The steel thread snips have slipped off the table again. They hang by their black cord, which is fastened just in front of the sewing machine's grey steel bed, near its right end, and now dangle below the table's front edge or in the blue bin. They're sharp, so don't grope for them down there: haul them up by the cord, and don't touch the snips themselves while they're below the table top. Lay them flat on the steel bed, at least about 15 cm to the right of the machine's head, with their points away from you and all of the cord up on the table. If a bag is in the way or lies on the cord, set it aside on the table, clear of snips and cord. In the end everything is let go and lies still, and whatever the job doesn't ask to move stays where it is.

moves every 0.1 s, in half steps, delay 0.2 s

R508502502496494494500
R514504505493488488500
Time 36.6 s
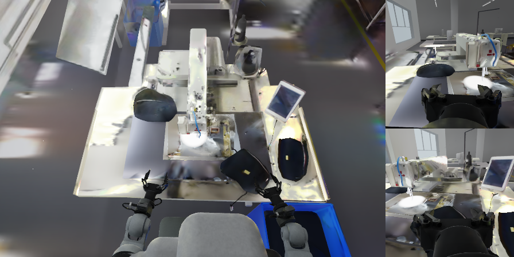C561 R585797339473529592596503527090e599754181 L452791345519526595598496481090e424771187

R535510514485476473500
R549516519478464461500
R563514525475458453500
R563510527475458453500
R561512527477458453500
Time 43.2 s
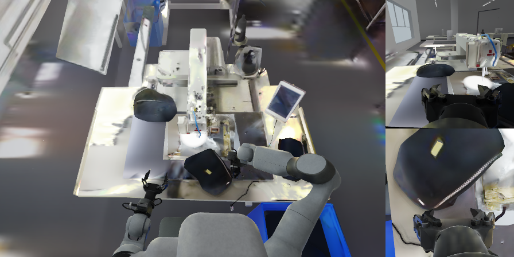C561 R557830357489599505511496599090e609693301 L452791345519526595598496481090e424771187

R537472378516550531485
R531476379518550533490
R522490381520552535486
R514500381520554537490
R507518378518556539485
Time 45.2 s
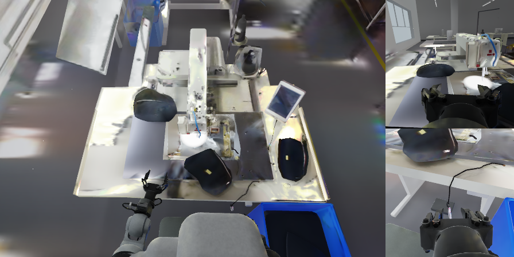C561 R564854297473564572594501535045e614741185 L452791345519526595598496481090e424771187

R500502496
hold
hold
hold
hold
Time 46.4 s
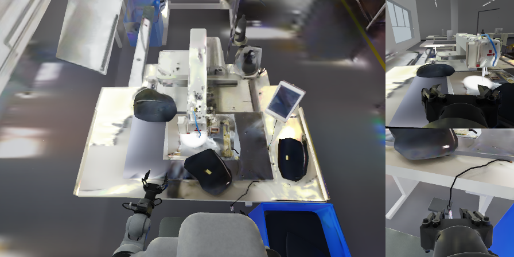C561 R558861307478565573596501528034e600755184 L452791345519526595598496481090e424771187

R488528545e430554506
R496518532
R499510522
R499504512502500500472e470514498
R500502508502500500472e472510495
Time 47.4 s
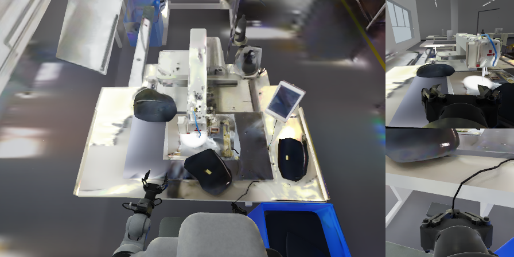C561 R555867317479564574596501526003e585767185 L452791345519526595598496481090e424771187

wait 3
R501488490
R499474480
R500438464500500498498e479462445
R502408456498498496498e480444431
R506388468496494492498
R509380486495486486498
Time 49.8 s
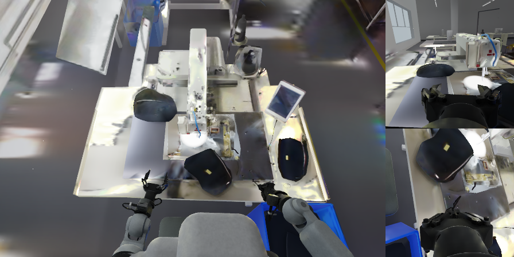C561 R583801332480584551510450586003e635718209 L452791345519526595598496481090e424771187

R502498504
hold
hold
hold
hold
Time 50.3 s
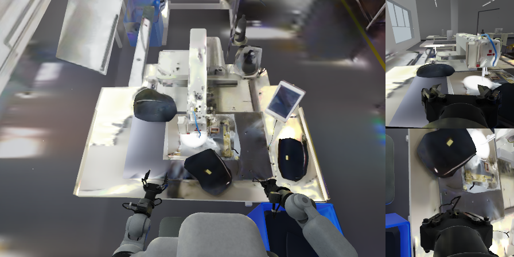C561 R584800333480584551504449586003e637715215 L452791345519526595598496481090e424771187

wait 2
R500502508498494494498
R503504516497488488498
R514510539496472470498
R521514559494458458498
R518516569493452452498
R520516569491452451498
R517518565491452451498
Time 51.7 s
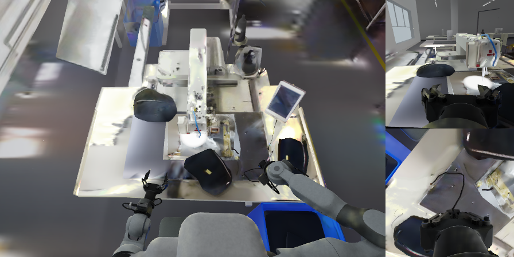C561 R590808359514592537425486564003e633696268 L452791345519526595598496481090e424771187

R503548584491452451498
R501552584491454451498
R498554578491454451498
R498556572493454452498
R497560560494464462498
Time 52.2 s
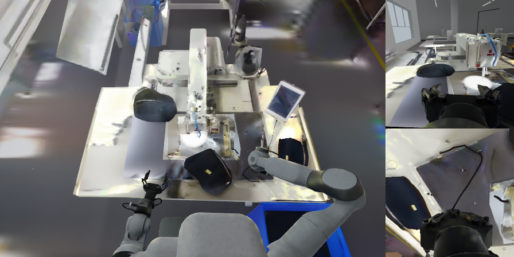C561 R590819379536584540408525529003e615693297 L452791345519526595598496481090e424771187

R495564548493476474498
R500554536497484482498
R502544528499486484498
R503530516499490490498
R501520512498494494498
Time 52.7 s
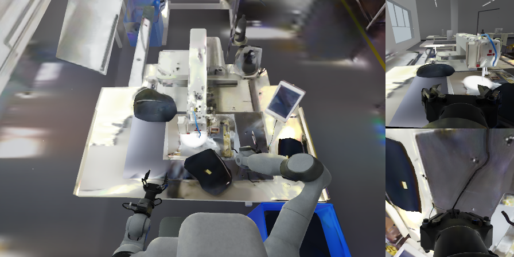C561 R590833389545577546412547507003e598700312 L452791345519526595598496481090e424771187

R502510504
R500506498
R502504498
hold
hold
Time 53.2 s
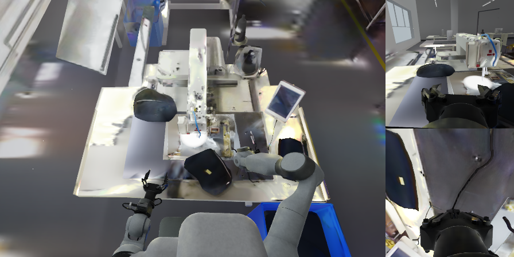C561 R589835391545576547413549505003e595703314 L452791345519526595598496481090e424771187

hold
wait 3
R500500500500500498522
R500500500500500500522
R498498500500500500518
R500498500500500500505
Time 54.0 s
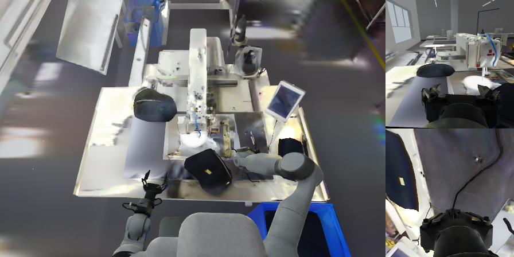C561 R589835391546576547413550504019e595703314 L452791345519526595598496481090e424771187

hold
hold
hold
R496488496
R490478491
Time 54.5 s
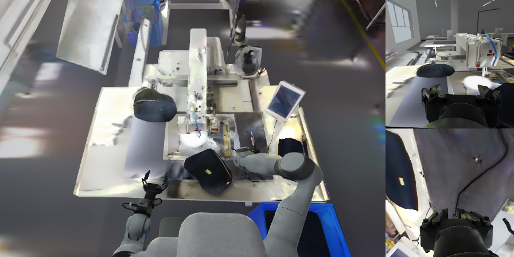C561 R589835391546576547413550504023e595702314 L452791345519526595598496481090e424771187

R483452477
R478432465
R488422457502500500506
R502422454502500500506
R515424449500500502510
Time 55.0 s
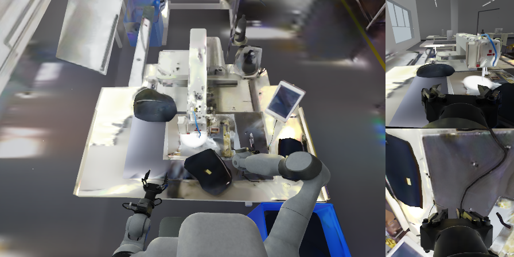C561 R586823384546575547414550504024e599694310 L452791345519526595598496481090e424771187

R517422449500500502507
R516440463502502500507
R509460476
R505482488
R502494496
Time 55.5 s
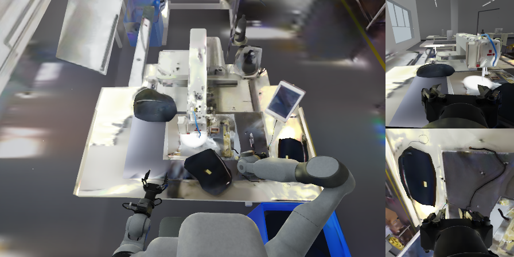C561 R589808374546575547413550505036e607683302 L452791345519526595598496481090e424771187

hold
hold
hold
hold
hold
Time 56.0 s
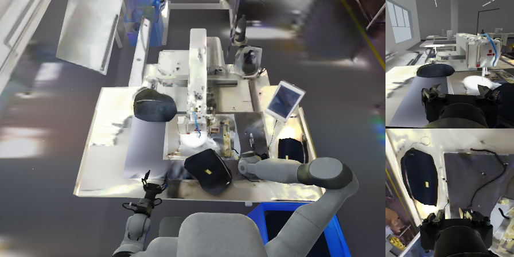C561 R589808373546575547413550505036e608682301 L452791345519526595598496481090e424771187

hold
hold
hold
hold
hold
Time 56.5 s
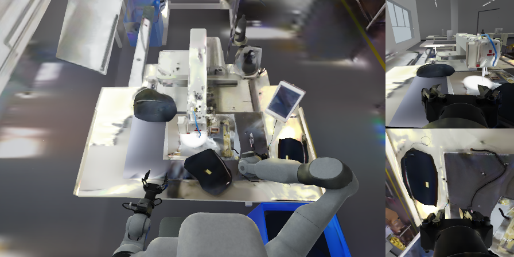C561 R589808373546575547413550505036e608682301 L452791345519526595598496481090e424771187

hold
hold
hold
hold
hold
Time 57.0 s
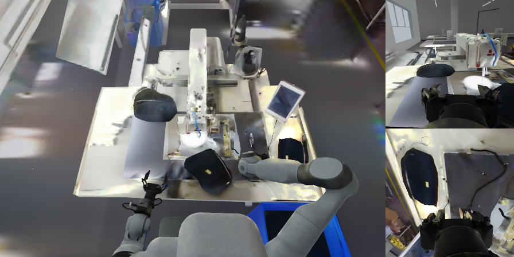C561 R589808373546575547413550505036e608682301 L452791345519526595598496481090e424771187

done
